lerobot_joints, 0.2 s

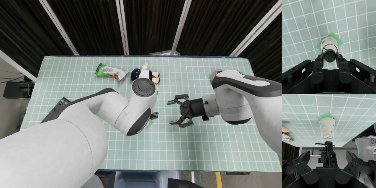R joints -7 4 3 -146 63 109 -13, 378 -86 169, -15 86 -49, -99 -17 1, 85. L joints -11 -5 -21 -153 -5 148 -67, 356 32 127, -1 -1 -100, -10 -99 1, 28. Camera 167 24 852, 39 4 -92, 12 -99 0
{"right_j1.pos": -7.4, "right_j2.pos": 3.8, "right_j3.pos": 3.4, "right_j4.pos": -146.2, "right_j5.pos": 63.1, "right_j6.pos": 108.9, "right_j7.pos": -13.4, "right_grip.pos": 100, "left_j1.pos": -11.2, "left_j2.pos": -5.5, "left_j3.pos": -20.7, "left_j4.pos": -152.7, "left_j5.pos": -4.9, "left_j6.pos": 147.6, "left_j7.pos": -66.6, "left_grip.pos": 32}

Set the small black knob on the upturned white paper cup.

{"right_j1.pos": -7.4, "right_j2.pos": 3.9, "right_j3.pos": 3.4, "right_j4.pos": -146.1, "right_j5.pos": 63.1, "right_j6.pos": 108.8, "right_j7.pos": -13.7, "right_grip.pos": 100, "left_j1.pos": -10.9, "left_j2.pos": -4.7, "left_j3.pos": -20.8, "left_j4.pos": -152.2, "left_j5.pos": -2.9, "left_j6.pos": 147.7, "left_j7.pos": -68.1, "left_grip.pos": 21}
